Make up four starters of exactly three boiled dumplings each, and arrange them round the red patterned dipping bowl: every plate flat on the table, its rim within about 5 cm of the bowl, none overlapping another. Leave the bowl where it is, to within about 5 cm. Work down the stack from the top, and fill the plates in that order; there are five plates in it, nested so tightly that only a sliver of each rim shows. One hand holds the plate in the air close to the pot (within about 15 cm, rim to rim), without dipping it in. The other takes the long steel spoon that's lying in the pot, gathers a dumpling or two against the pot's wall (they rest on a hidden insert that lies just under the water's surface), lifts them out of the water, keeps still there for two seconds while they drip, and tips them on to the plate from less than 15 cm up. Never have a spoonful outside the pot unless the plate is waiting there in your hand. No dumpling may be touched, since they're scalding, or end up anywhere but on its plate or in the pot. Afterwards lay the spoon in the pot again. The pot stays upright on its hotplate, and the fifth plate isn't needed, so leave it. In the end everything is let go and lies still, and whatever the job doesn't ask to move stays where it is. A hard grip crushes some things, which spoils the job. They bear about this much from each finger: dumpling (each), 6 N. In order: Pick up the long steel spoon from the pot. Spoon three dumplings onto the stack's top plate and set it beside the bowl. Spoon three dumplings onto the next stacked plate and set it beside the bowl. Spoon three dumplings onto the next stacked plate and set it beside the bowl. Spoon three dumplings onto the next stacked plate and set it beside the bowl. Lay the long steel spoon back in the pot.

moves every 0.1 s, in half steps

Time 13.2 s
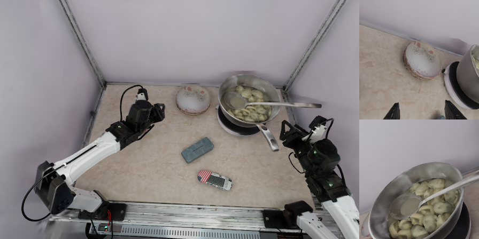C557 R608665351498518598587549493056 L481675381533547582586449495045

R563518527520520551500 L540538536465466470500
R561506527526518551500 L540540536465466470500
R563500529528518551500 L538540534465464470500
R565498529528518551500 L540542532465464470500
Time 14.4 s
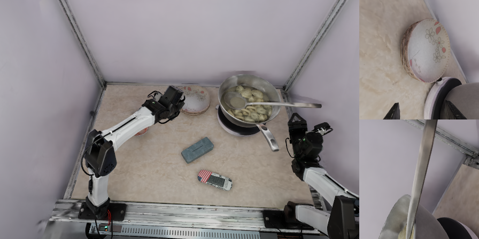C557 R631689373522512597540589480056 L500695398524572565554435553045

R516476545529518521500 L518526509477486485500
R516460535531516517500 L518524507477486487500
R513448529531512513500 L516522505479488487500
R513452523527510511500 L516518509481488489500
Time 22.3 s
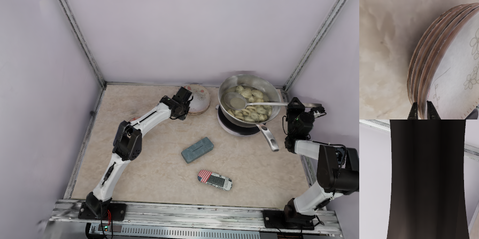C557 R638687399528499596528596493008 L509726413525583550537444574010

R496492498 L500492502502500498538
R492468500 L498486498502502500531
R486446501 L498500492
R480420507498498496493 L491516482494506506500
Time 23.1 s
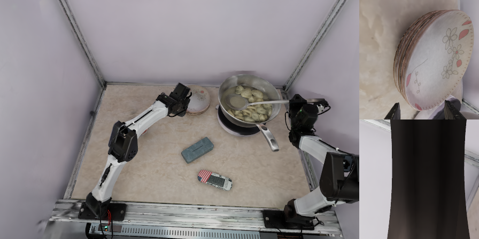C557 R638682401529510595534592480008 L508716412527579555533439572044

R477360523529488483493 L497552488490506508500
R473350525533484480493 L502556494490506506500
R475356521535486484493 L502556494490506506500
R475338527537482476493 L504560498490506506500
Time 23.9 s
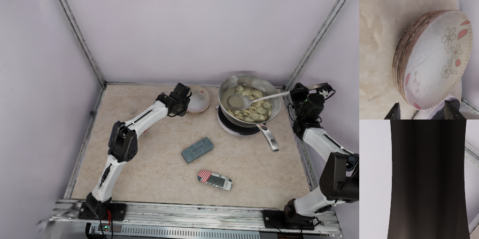C557 R636669407521505598553583484008 L508715413528578556533438571044

R473332527541482480493 L504574500490506508500
R475352515540486488493 L504578498488506509500
R475350517539484486493 L504580498488506509500
R469338517541482482493 L504580498488506511500
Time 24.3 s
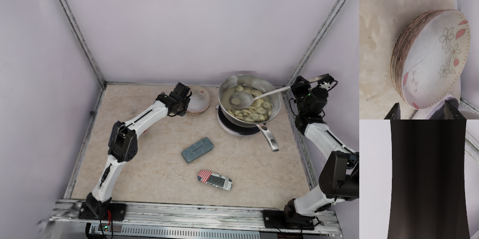C557 R635663410517502599562578488008 L508714413528578556533437571044

R471348513541482486493 L504580498488506511500
R474358507542486492493 L504580498488506511500
R468348505541482486493 L504580498488506511500
R472358503540486490493 L502576496488506511500
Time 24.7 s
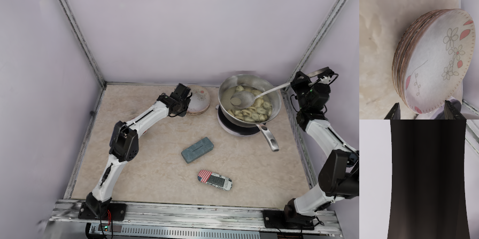C557 R633658413512500599568573492008 L509718413527579555534439572044

R474358501540486494493 L500560494490506508500
R476360497540488494493 L500534494494506504500
R464346504541482486493 L502508496
R466346504542484488493
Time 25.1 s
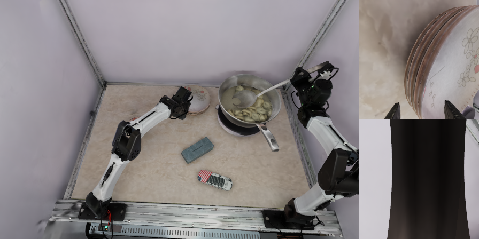C557 R632653415508498600573568496008 L509725413526582552537442573044

R470352497542486492493
R462348498541482486493
R464360496540484490493
R464352498540484488493
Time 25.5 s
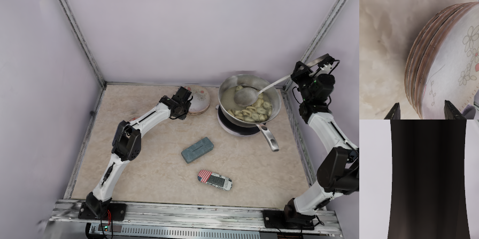C557 R630648417503495600578563500008 L509725412526582551538442573044

R452340496541480482493
R454352494539482486493
R459362490540484490493
R450358490539482484493
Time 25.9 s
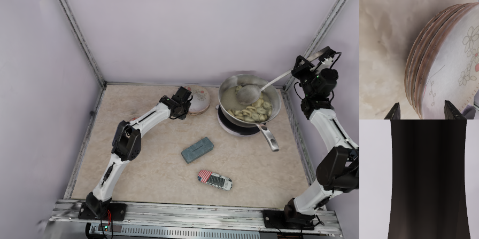C557 R628643419499493600583556505008 L509725413526582551537442573044

R452362490537482486493
R453360488540482490493
R441350487541478484493
R443362485538480488493
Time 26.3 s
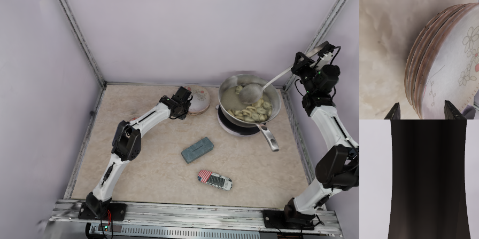C557 R626638421494492599587549510008 L509725413526582551537442573044

R449366482538482490493
R435358481539480484493
R443366481538482488493
R447366480538482492493
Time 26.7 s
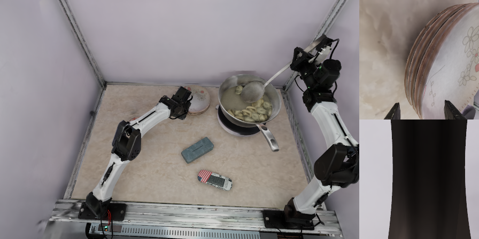C557 R623634423488491599590541514008 L509725413526582551537442573044

R455378474536484496493
R443370477538480488493
R429358481539478480493
R433358479539480482493
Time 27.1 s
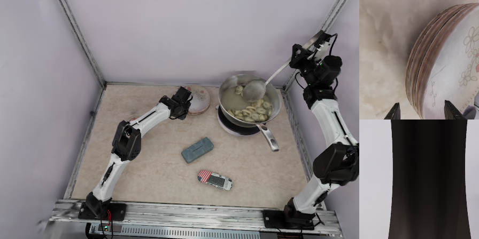C557 R620631424483490598592534519008 L509725412526582551538443573044

R441370473538482490493
R447380470534482492493
R445380472536482488493
R437370473537480486493
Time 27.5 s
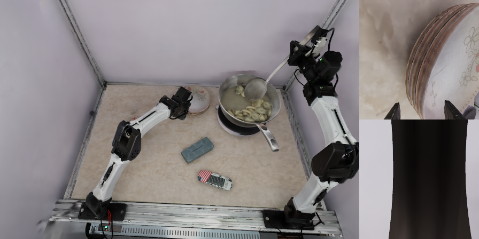C557 R616628425478491597593527523008 L509725412526582551537443573044

R435370471537480486493
R437374469536480488493
R443382469536482490493
R448388466534484492493
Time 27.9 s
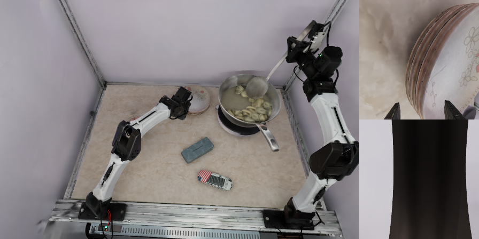C557 R612624425473491596594519529008 L509725412526582551537443573044

R451390468534484494493
R448388466534484494493
R448384466536484494493
R452386464536484496493
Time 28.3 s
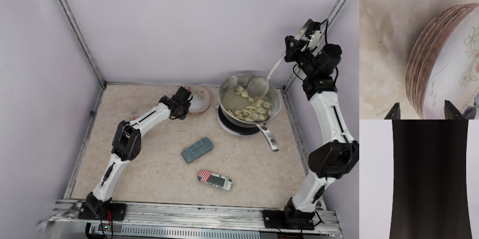C557 R609624426470492595594513531008 L509725412526582551537443573044

R456390464534486500493
R462392464532488503493
R464394464532488505493
R466392463534488504493
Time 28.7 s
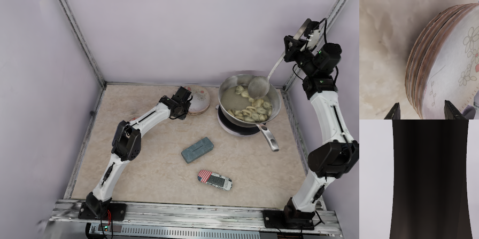C557 R608623426468492594594512533008 L509725412526582551537442573044

R466392463534488506493
R470396465532490507493
R479410471530494507493
R493434478522496505493
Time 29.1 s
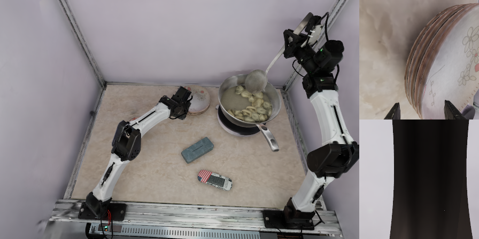C557 R604614423463484592592510538008 L509724412526582551537442573044

R501458486516500503493
R506474490510502502493
R506482494508502500493
R506488496
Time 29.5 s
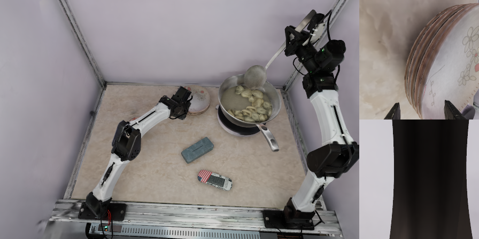C557 R603611422463478590591509540008 L509724412526582551537442573044

R506494496
R504498498
hold
hold
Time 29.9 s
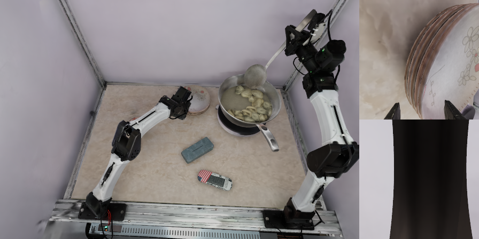C557 R603610422463478590591508540008 L509724412526582551537442573044

L500504500500500500460
L500506502500500500460
L500504502500500500473
hold
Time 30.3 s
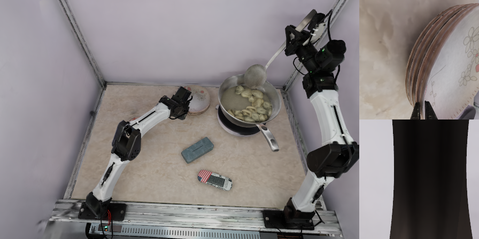C557 R603610422463478590591508540008 L509725412526582551537443573003

hold
hold
hold
hold
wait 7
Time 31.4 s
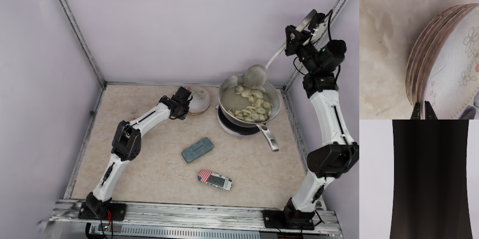C557 R603610422463478590591508540008 L509725412526582551537443573003

hold
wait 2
L502502502500500500518
L502502502500500500518
L502502502500500500516
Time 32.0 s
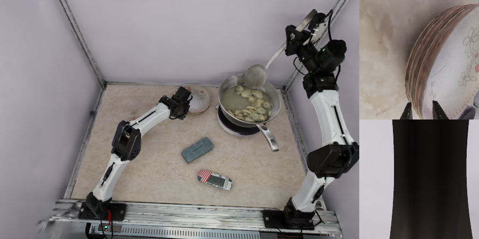C557 R603610422463478590592508540008 L509724413526582551537442573019

hold
L502504500
L502506498
L502510498
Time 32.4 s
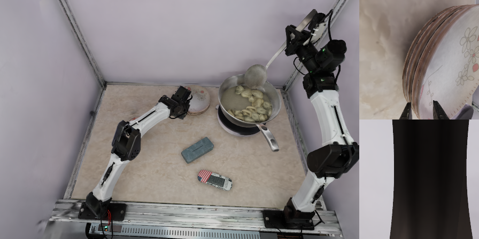C557 R603610422463478590592508540008 L509724413527581552537442573020

L502512500
L502512500
L502512500
L500514498
L500514496
